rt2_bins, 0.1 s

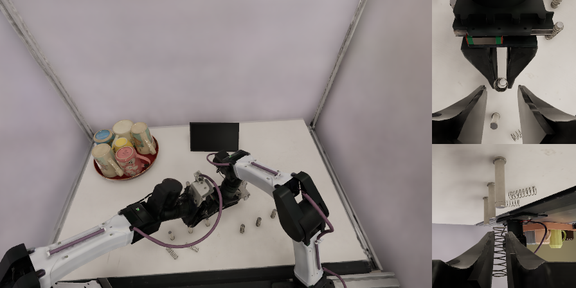R 247 -15 93, -27 41 -87, -86 -51 2, 14. L 237 1 140, 40 -70 -59, -87 -50 2, 36. Camera -105 -46 859, 66 -1 -75, -5 -100 -3

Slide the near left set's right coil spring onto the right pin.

0 128 128 128 128 128 128 255 128 128 128 127 128 128 148
